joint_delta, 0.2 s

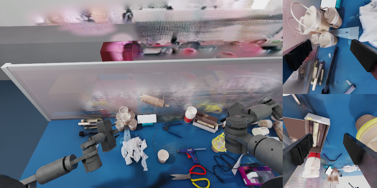R joints 145 -82 -2 -75 -46 99 35, 582 -577 125, 6 37 -93, -98 19 1, 53. L joints 75 81 -37 -95 19 75 8, 512 173 171, 65 -23 -73, -76 -27 -59, 68. Torso joints 194. Base. Camera 59 0 960, 71 1 -71, 0 -100 -1

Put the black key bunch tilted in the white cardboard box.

R494514486491503533469502 L500500500500500500500499 B500500500
